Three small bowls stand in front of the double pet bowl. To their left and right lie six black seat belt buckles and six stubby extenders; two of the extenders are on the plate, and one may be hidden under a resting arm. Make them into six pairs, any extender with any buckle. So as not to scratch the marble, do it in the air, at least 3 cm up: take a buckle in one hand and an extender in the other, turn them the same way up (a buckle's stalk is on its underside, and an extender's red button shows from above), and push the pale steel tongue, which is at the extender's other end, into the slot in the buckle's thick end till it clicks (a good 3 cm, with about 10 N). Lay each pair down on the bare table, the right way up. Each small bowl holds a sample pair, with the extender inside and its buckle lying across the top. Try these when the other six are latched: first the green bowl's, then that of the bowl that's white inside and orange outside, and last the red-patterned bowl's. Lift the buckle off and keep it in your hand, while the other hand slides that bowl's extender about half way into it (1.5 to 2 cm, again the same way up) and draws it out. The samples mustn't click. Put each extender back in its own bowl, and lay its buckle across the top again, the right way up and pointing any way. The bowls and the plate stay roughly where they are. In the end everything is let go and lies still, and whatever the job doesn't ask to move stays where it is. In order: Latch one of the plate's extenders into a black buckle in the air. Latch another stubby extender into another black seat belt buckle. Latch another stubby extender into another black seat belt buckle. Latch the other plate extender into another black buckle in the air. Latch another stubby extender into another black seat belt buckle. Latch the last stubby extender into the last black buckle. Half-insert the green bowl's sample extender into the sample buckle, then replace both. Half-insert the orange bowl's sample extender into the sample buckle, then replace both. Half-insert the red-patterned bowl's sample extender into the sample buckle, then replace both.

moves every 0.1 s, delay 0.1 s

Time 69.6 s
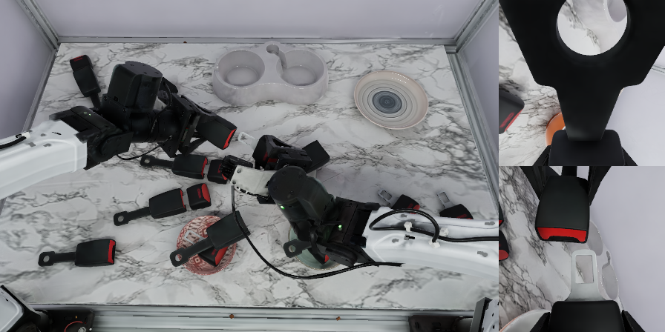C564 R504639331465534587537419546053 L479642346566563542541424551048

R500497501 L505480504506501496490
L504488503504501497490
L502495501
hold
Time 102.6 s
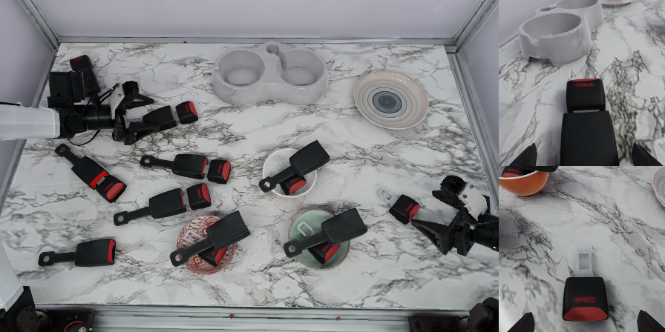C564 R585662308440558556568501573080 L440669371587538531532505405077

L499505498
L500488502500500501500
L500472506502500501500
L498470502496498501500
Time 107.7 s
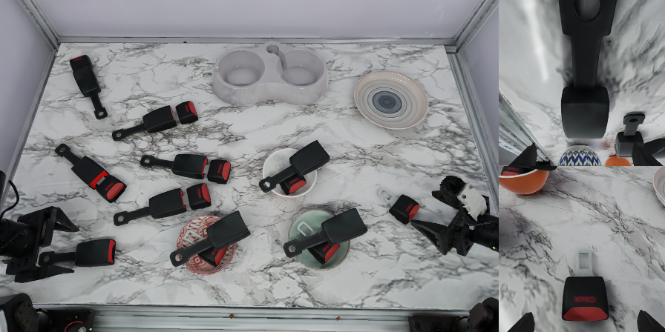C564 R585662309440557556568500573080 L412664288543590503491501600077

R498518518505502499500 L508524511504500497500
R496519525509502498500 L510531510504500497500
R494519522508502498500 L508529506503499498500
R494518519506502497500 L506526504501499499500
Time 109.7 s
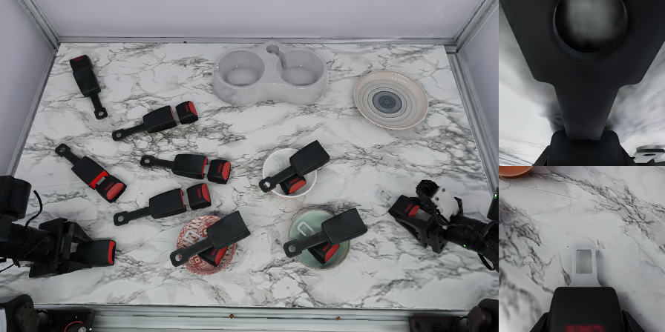C564 R581675312440557556568501573053 L415675288544590504492500600048

R500488503 L501489499500500499490
R500478504 L501478500
R499470502498500501490 L502467500500500498490
R498469499495500502490 L503458500
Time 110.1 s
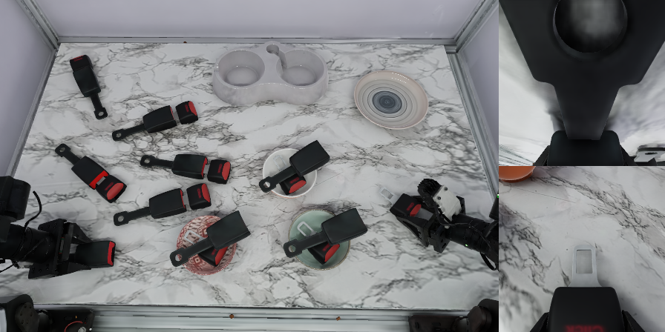C564 R581670314441556558568497573053 L415673287544590503492501600048

R492469501492499502490 L506459505499501497490
R485471504490497501490 L509465506498502496490
R467469509487493499490 L517464510497503495490
R455466513484490497490 L524461513497505494490
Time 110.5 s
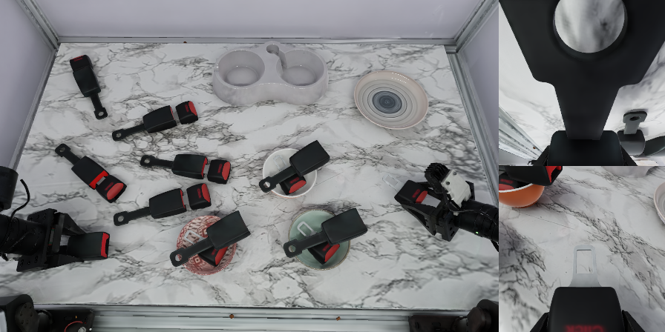C564 R577659317439557554565498576053 L416663290546589503493500600048

R441461511486489495490 L533454517498508494490
R437459509488489494490 L537451520499509493490
R432462502491490494490 L541453517499509493490
R430464498494491495490 L543456515499508493490
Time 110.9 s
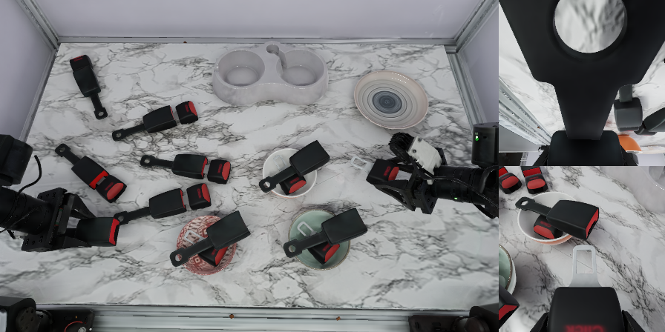C564 R558645321433562540551500586053 L425653295549587498502500600048

R426470492497492496490 L541463513500507494490
R422473488499492498490 L538469513502505495490
R420477483501492500490 L528478510502503497490
R419479481502493501490 L521484508503502498490
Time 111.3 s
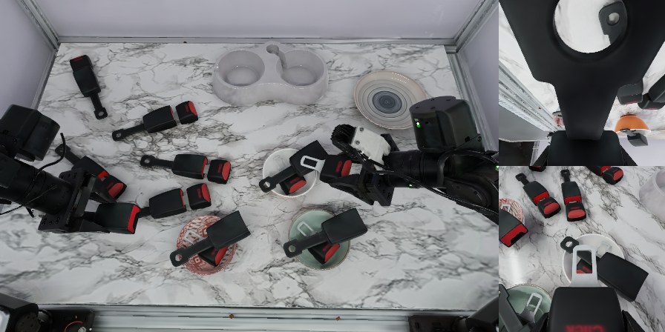C564 R529635315429565526534500594053 L437645298551586493512501599048

R419484476503494503490 L513491503501501499490
R418485474503494504490 L508496499501501499490
R417487474503495505490 L505495501
R416487476503496505490 L504495502
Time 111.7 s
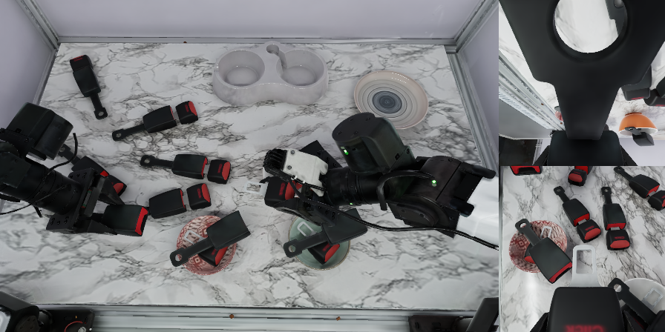C564 R507634304427566517523501597053 L439644297551586491513503599048

R417487482503498505490 L503495503
R418487486503499506490 L503495503
R431491494503501505490 L503495503
R443496500502501504490 L503495503
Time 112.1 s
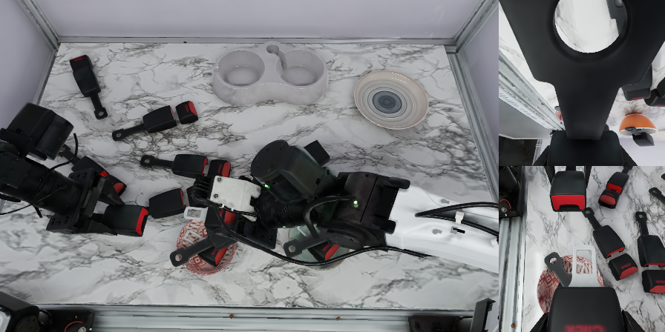C564 R480634294425566510514501599053 L440644297551586491513503599048

R464506503501501501490 L503495503
R479513503500501499490 L503495503
R490509503 L502495502
R492502503 L501495502
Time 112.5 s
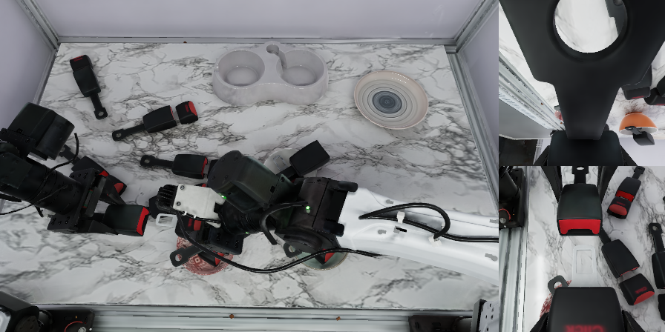C564 R473639293427568509514502599053 L440644297551586491514502599048

R493496503 L501496502
R493495503502501502490 L501496502
R493495503502501502490 L501497502
R493495503502501502490 L501497502
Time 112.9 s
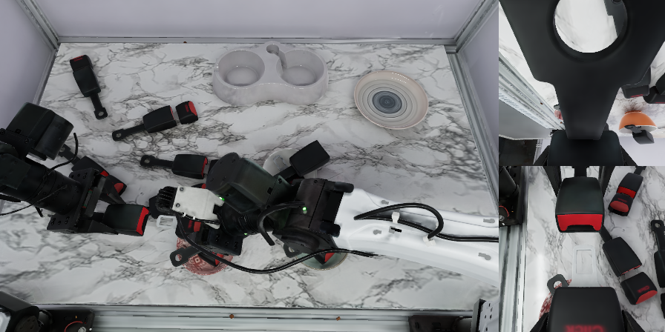C564 R473640293427568509514502599053 L440644297551585492514501599048

R493495503502501502490 L501498502
R494495504
R496496503
R497497502
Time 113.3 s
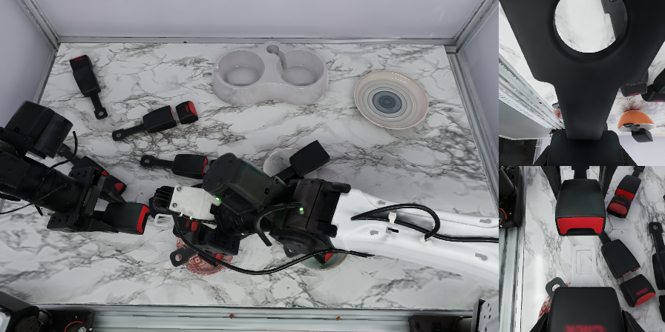C564 R471639294427568511515500599053 L440643298552585492514500599048

R498498501
hold
hold
hold
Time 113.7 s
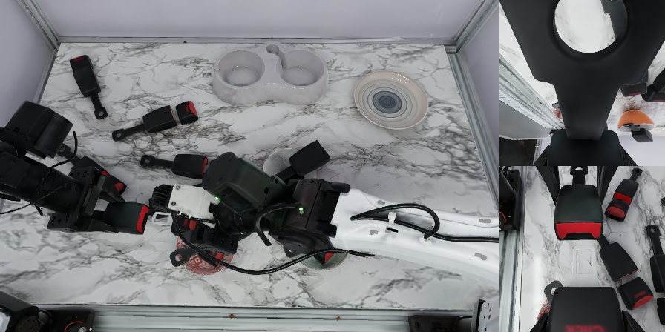C564 R471638294426567511515500599053 L440643298552585492514500599048

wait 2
R500500497499498500490 L502499498498500499490
R499499495498497501490 L505498497498500498490
R499499494497497501490 L506497496497499497490
R499499493497497501490 L506498495497499497490
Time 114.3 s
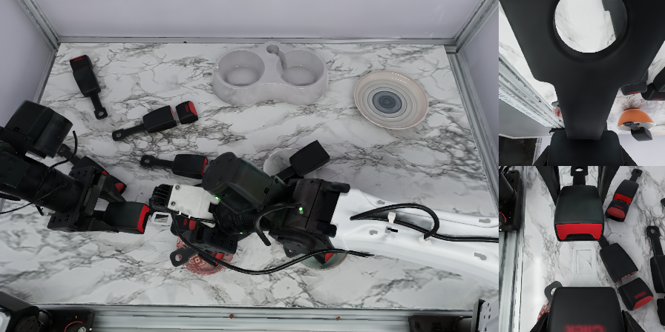C564 R471638294426566511515500599053 L441643298553585492514501599048

R499499495498498501490 L504499497497500498490
R500499498 L502500498
R500499498
R500500498
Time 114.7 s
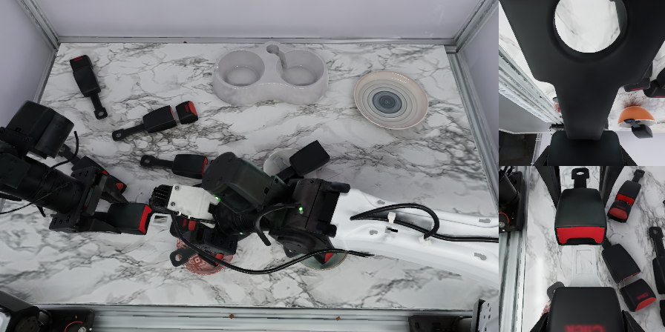C564 R471638294426566510514501599053 L442642297554584491513502599048

R500500498 L500501498
R500500498 L500501498
R500500498 L499501498
R501500498 L499501499
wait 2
L499501498
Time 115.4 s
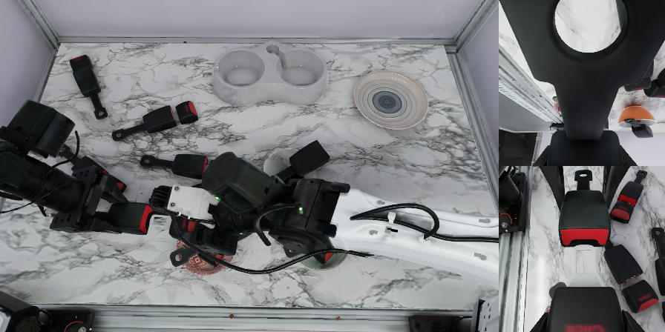C564 R470638293425566508513502599053 L442642297555583491513503599048

hold
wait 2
R500500500 L501500496498499500490
R500500499499501500490 L502499494496499499490
L505498496497499498490
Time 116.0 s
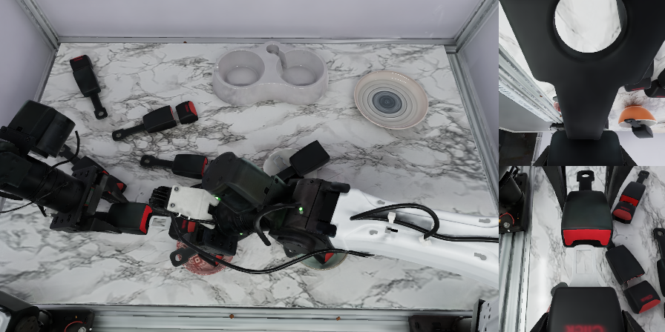C564 R470638293425566508512503599053 L442642297555583490513503599048

L509498500500500498490
L511498501
L511498501
L508499502
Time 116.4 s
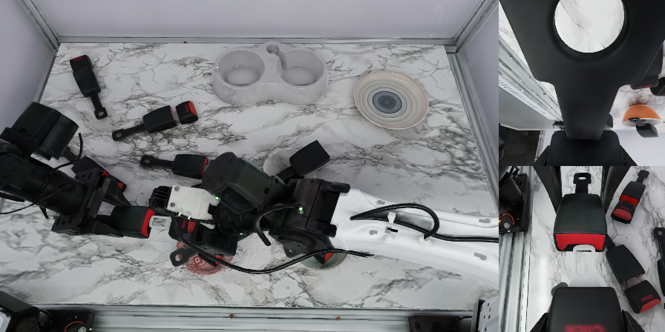C564 R470638293425566508513503599053 L444642295555583488515505599048

L505499503
L504499503
L503500503
L503500503
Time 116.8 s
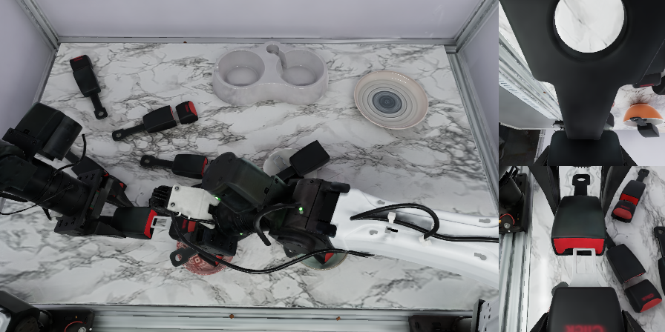C564 R470638292425566508513504599053 L445642295555582488515505599048

L502500503
L502500503
L502500502
hold
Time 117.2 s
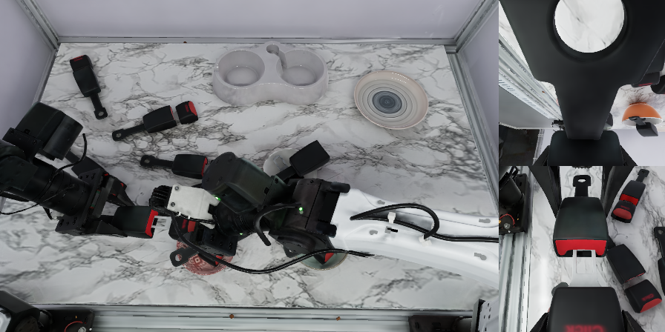C564 R470638293425566508513504599053 L445642296556582489514504599048

hold
hold
hold
L498501499
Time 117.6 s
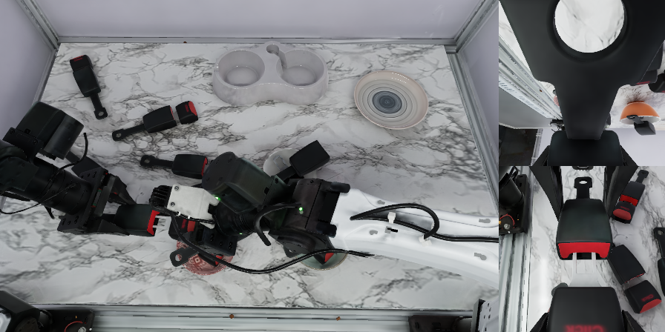C564 R470638293425566508513504599053 L446641296556582490513504599048

L498501499
L498502499
L498502499
L498502499
L498502499
L498502499
L499501499
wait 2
R498503501500500499490 L499500500
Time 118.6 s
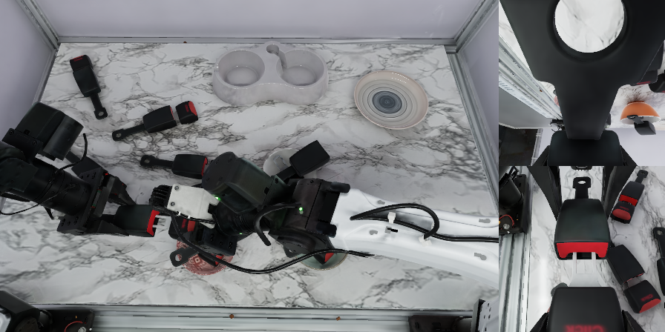C564 R470638293425566508514503599053 L446642296556582490513504599048

R495506503500501497490 L500500501
R486501504501501501490 L505495501501501497490
R476495505502501504490 L509490502502502494490
R465486504502499509490 L517483501502503488490
R457476502503498513490 L524476500503505483490
R455471501504498515490 L528474500503506481490
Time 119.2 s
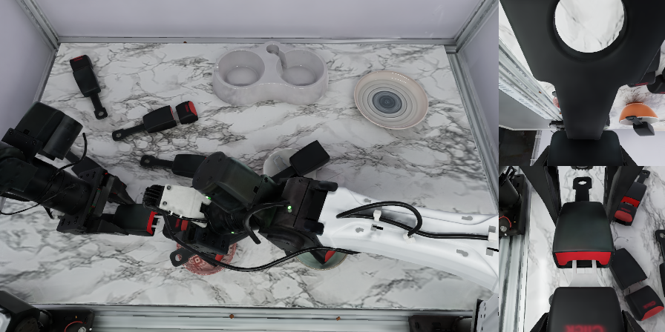C564 R466639294425566508513503599053 L446642296556582491513503599048

R456468500505498517490 L531472499502507479490
R470474501504499513490 L525481496499506484490
R478478503504499511490 L520488493497505487490
R498491503503500504490 L507500492495503495490
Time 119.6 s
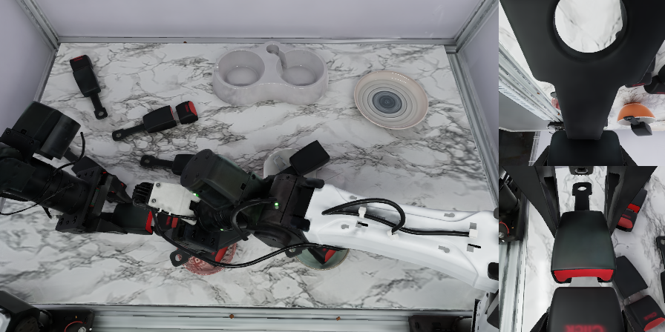C564 R463639294425566508513503599053 L445642297555583492512502599048

R516504503502501496490 L493512490494500504490
R529511502500502492490 L485516490493499509490
R541517500498503488490 L477520490493497513490
R534511497497502490490 L483511497497498511490
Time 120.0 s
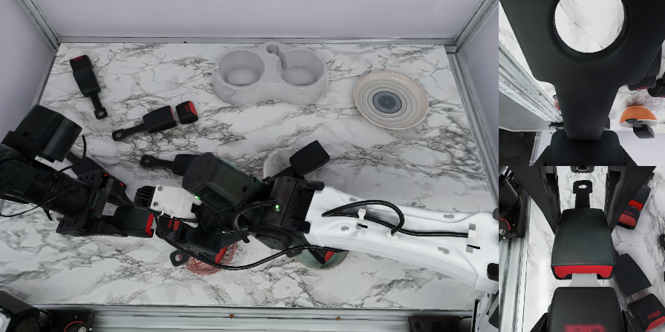C564 R464640293425566507512503599053 L445643296556582490512504599048

R527508495496502491490 L487506501499498509490
R524509496496502490490 L485508502500498511490
R525510496496502490490 L484508502500498511490
R525510496496502490490 L484508502500498511490
R525510496496502490490 L484508501500498511490
R525510496496502490490 L484508502500498511490
R525510496496502490490 L484508502500498511490
R525510497496502490490 L484508502500498511490
R525510496496502490490 L484508502500498511490
R507499494497501496490 L497496505503500503490
R490488492498499503490 L511484509506502496490
R494491495499500501490 L507490506504502498490
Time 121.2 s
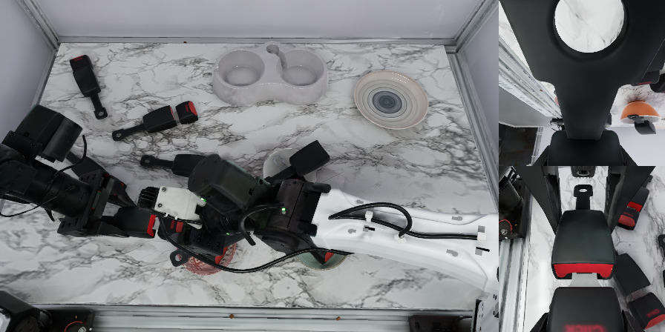C564 R465640293424565507512503599053 L446642296557581489513504599048

R500494502500501499490 L501497503501500501490
R500495502500501499522 L500499502
R500496502500500499522 L500499502
R500495501500500499521 L500499501
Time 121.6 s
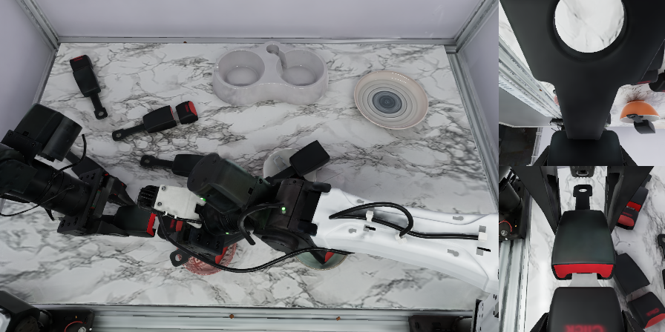C564 R465639293424565508513504599063 L446642296557582490513503599048

R501497501 L501498501
L501497502
L502497502
L502497502
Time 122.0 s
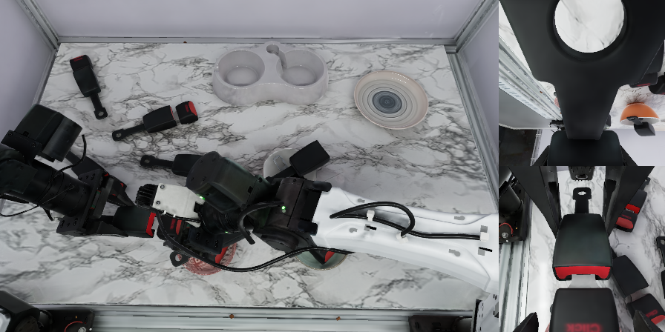C564 R465638293424565508513504599073 L445642296556582490512504599048

L488499496502504501490
R501502499 L474500491504508504490
R514498505500501498500 L452509487506509508490
R527493512500503498500 L436517484509510511490
